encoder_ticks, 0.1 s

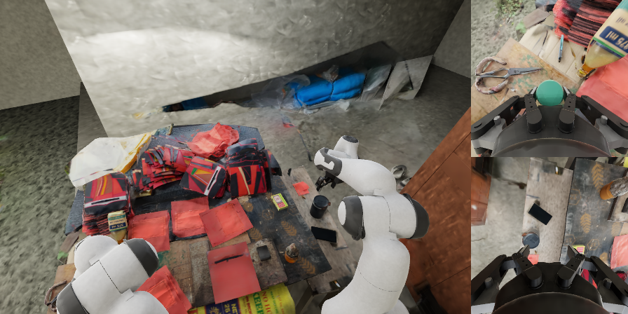R joints -11 18 -13 -107 10 122 100, 572 -500 210, -1 9 -100, -12 99 9, 85. L joints 28 23 6 -132 -14 177 -34, 496 638 85, 30 22 -93, 59 -81 0, 53. Camera -100 149 1194, 71 -17 -69, -23 -97 0
1924,2250,1905,826,2157,3435,3183,85,2365,2307,2112,545,1891,4057,1657,53

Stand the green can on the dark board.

1924,2250,1905,826,2157,3435,3183,85,2363,2303,2114,542,1892,4056,1655,12
